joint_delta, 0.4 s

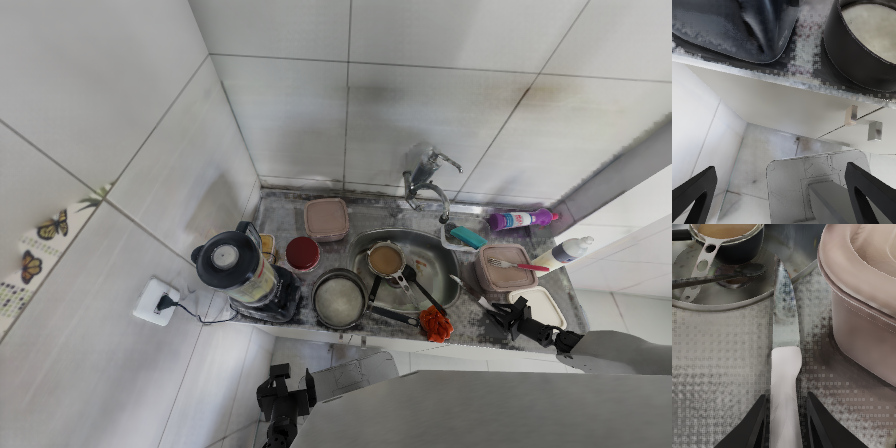R joints 34 -70 38 81 -54 34 4, 204 -509 147, 72 31 -63, 40 -92 0, 29. L joints -57 10 -9 -124 3 26 -6, 189 168 257, 64 -9 -76, -13 -99 1, 89. Torso joints -46. Base. Head -15 60. Camera 175 43 1035, 48 -12 -87, -26 -97 0

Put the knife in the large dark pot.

R505496501505503495495471 B500500500 E500501
